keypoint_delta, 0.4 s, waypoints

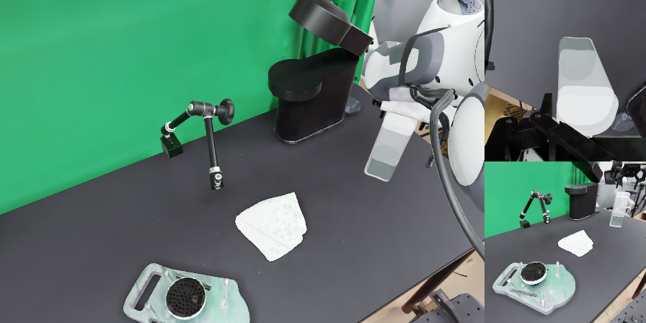R 382 626 658, 10 97 21, -90 0 44, 84. Camera 871, 0 76 65, 100 0 0

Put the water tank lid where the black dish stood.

R502541514506500493502501506
